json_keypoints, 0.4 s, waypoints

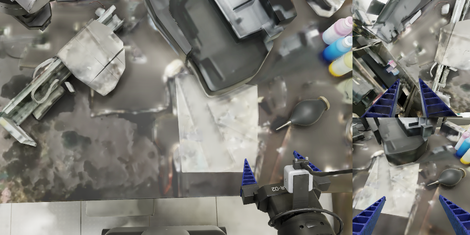R 240 -229 115, 79 11 -60, 15 -99 1, 103. L 516 266 198, 21 27 -94, -57 -75 -35, 39. Camera 214 7 851, 15 -5 -99, -1 -100 5
{"right": {"points": [144.5, -242.4, 186.6, 230.6, -168.0, 114.0, 248.7, -290.1, 115.3]}, "left": {"points": [490.8, 233.3, 310.2, 499.8, 243.9, 187.4, 533.0, 287.9, 207.7]}}

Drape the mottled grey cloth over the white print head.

{"done": true}
